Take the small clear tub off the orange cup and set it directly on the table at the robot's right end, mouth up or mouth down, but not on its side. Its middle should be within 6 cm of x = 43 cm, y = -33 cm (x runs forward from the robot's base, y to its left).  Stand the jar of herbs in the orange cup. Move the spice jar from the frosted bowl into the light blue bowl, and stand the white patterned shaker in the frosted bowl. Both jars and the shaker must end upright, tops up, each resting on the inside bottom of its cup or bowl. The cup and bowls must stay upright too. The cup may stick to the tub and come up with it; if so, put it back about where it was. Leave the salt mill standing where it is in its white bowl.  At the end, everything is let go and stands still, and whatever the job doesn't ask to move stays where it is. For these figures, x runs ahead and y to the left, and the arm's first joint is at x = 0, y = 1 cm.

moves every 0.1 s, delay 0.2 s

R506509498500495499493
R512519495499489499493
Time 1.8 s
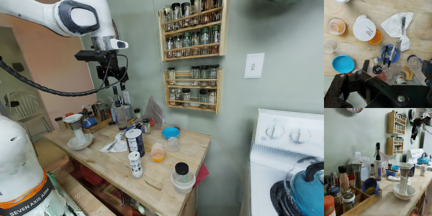C521 R443530398496598518409489539087e370462294

R520530493499482498495
R527537491498478497500
R523531494498482497500
R524532494498481497500
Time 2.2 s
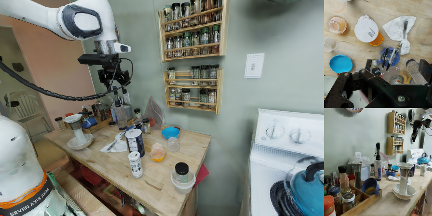C521 R446536396494598516404490527080e372462295

R525533494498479496500
R521526495499482496500
R523529494499481496500
R525532494499479496500
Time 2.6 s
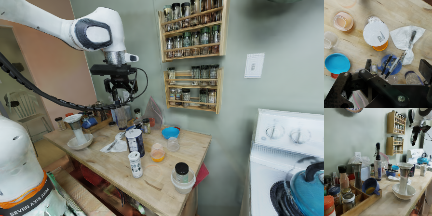C521 R452546394493599513401492509081e377460298

R522526495499483496500
R524530494498481496500
R526533493498479496500
R522527495499482497500
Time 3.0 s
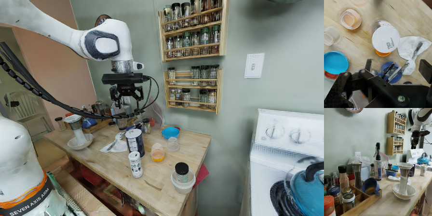C521 R458554392493599511400494492081e381459302

R524530493499481497500
R526533493498479496500
R522527494499482496500
R523530494498481496500
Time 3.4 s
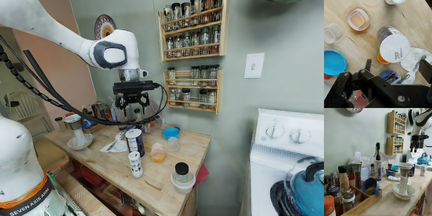C521 R464563390493599508404496474081e386458307

R526533493498479496500
R522527494498482496500
R525530493498481496500
R527533493498479496500
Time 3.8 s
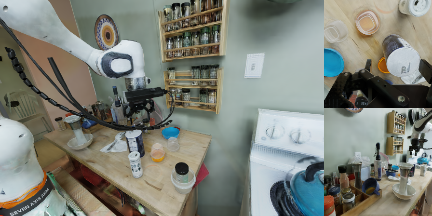C521 R469572388494600506410497457081e390457313

R523527494499482497500
R523528494498482497500
R523527496499482497500
R522525498499483497500
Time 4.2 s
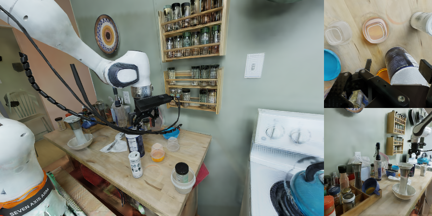C521 R475581385496600503419498441081e395457320

R518518500500488498500
R516515501500490498500
R516512502501491499500
R516511502501491499500
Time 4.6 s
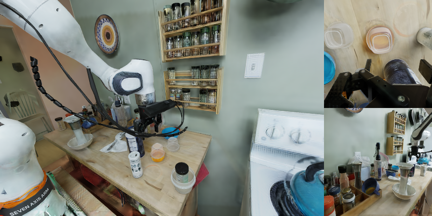C521 R479588383498600500428499430081e398457326

R515510502501492499500
R514509502500493499500
R513507503500494499500
R513507503501494499500
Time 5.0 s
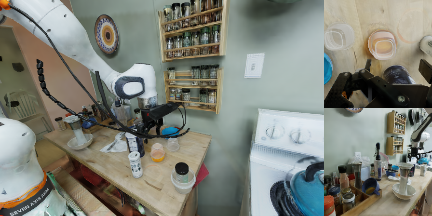C521 R481592382498600500434499425081e400458330

R513506503501495498500
R512505503501496499500
R510503503501497499500
R508500504
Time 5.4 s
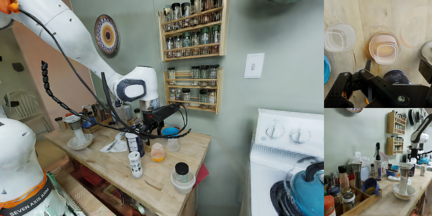C521 R483594382499600499438499422081e401459333

R508499504
R507498504
R507498504
R506498503
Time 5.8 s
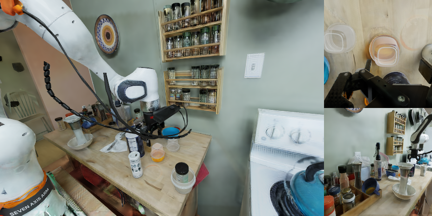C521 R483594382499600499439499421081e401459334

R504499502
R501500502
hold
hold
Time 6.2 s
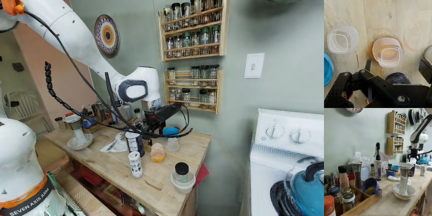C521 R485594382500600500439500421081e402459335

hold
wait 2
R501513500
R502526501
R502539500
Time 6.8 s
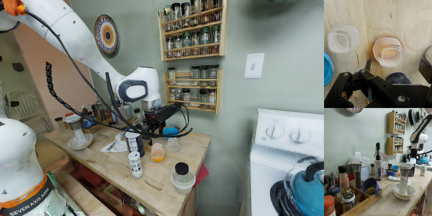C521 R485594383500600500439500421081e402460337

R501547499
R499543499
R498535499
R499521499
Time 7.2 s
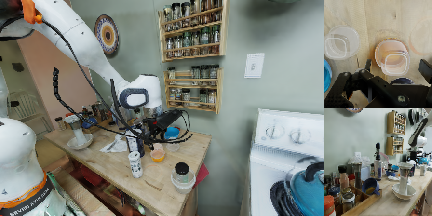C521 R486605383500600501439501421081e405462344

R500510500
R501502500501500500492
R501499501501500500492
R499497501501500501490
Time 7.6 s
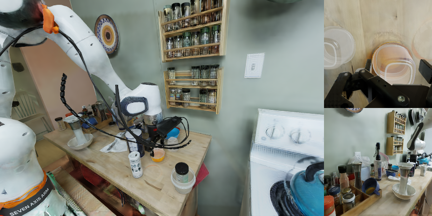C521 R485610383500600499439500421079e407465350

R498496501
R497493500
R496489500
R494486500
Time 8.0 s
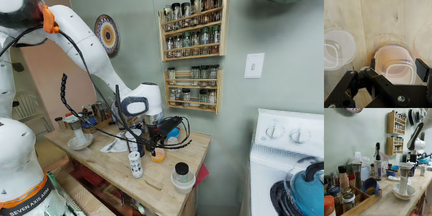C521 R486610383501600499439500421069e407465350

R493483499
R493481498500500501460
R492481496500500502460
R491481495500501502460
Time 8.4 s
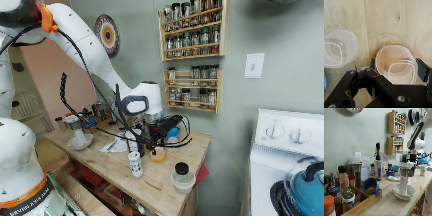C521 R487608384501600500439501421066e407464349

R491481495500501502460
R491480495499501502460
R490479495499501502460
R490474496499501502460
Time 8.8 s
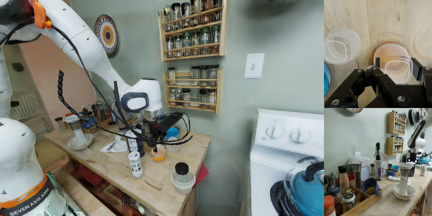C521 R487604384501600501440502420054e405463345

R490469496
R490473496
R491480496
R491487496
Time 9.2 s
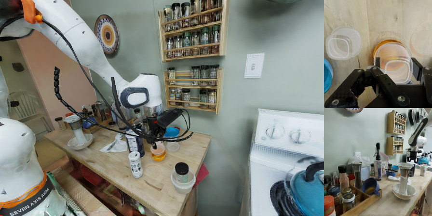C521 R487599384501600501440501420054e404461341

R491493495
R491495495
R492496495
R493495496
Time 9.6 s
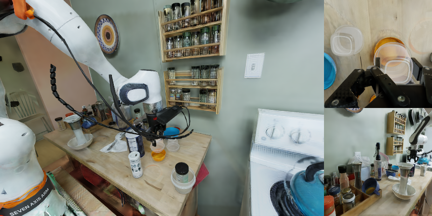C521 R487597384501600501439501421054e403460338

R494496497
R495497498
R497499499
hold
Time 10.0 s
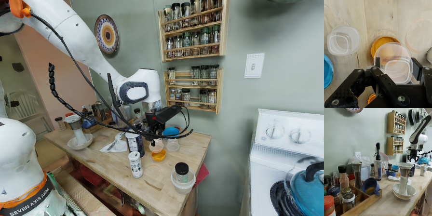C521 R485596383500600500439500421054e402460337

hold
hold
hold
hold
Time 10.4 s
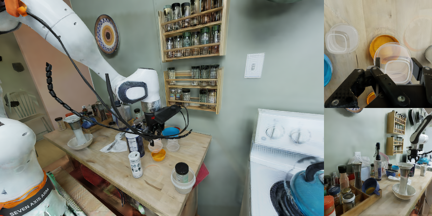C521 R484595383499600500439500421054e402459336

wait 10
R511504495500507499490
R521506490500514499490
R530509486500520500490
R536510484500523500490
R539512484500525500490
R540513485500525500490
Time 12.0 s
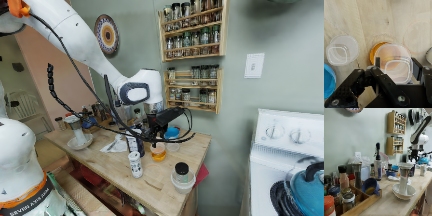C521 R490597379500600500428500431054e404461339

R539513486500526500490
R539513486499526500490
R538515486499525500490
R535517487500523501490
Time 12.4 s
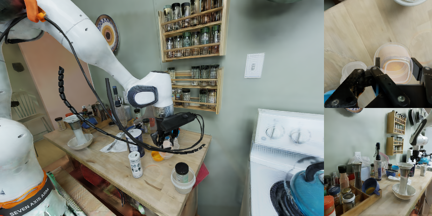C521 R500599373501600500413501451054e409464345

R528516490500519501490
R522518494500515502490
R516518498500511502490
R512517501501509502490
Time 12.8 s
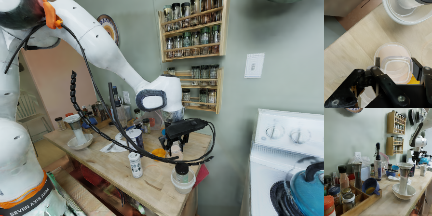C521 R509603368502600499405501469054e414468351

R509516502501508502490
R508514503502507502490
R506510504502505501490
R505510504502504501490
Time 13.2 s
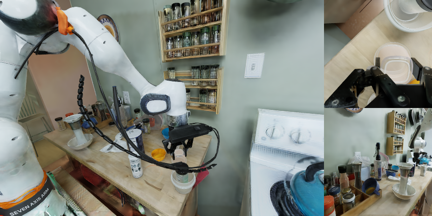C521 R511607367501600498403501475054e417471354

R504510505502503501490
R504511505502503501490
R504510505502503501490
R504508504502502500490
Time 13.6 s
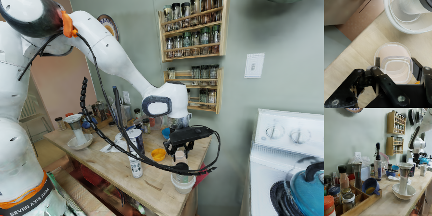C521 R512609367500600498403500477054e418472356

R504506504
R504504505502502500490
R504504505503502500490
R504503505503502500490
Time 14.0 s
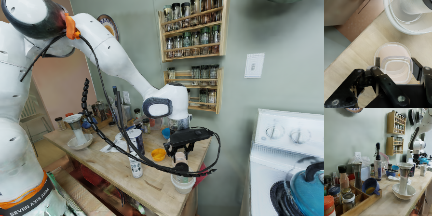C521 R512611366500600498403499477053e419473356

R504503503
R503502502501500500527
R501502501500499500527
R500501500500499500527
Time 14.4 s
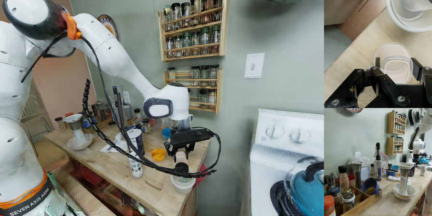C521 R513611368500600500402500479054e420473356

R500501500500499500519
R500499500500499500510
hold
hold
